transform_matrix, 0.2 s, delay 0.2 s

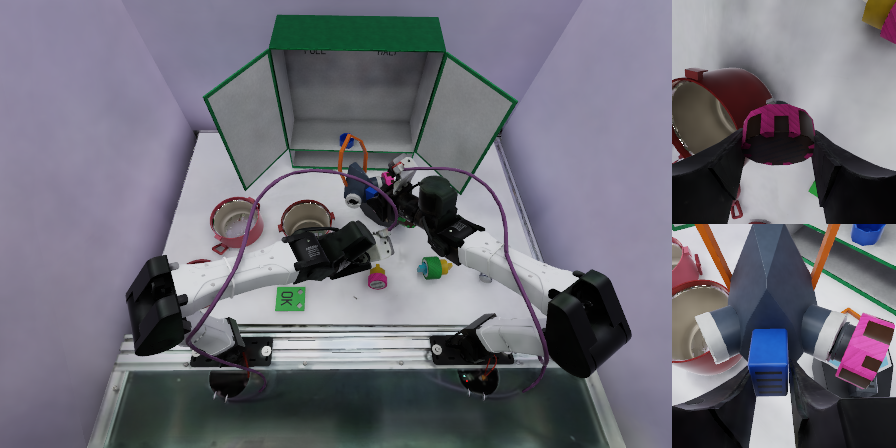R 340 -60 191, 70 66 -28, 66 -75 -10, 24. L 214 31 134, 52 -30 -80, -85 -29 -44, 52. Camera -107 37 850, 49 0 -87, -1 -100 0
right matrix: 0.274 0.658 0.702 0.340 0.108 -0.746 0.657 -0.060 0.956 -0.104 -0.276 0.191; gripper: 0.024
left matrix: 0.101 -0.850 0.518 0.214 -0.907 -0.292 -0.303 0.031 0.409 -0.439 -0.800 0.134; gripper: 0.052

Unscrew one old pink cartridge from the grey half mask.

right matrix: 0.273 0.658 0.702 0.340 0.107 -0.746 0.658 -0.060 0.956 -0.104 -0.274 0.191; gripper: 0.000
left matrix: -0.358 -0.869 0.342 0.194 -0.930 0.298 -0.217 0.036 0.087 -0.396 -0.914 0.114; gripper: 0.011
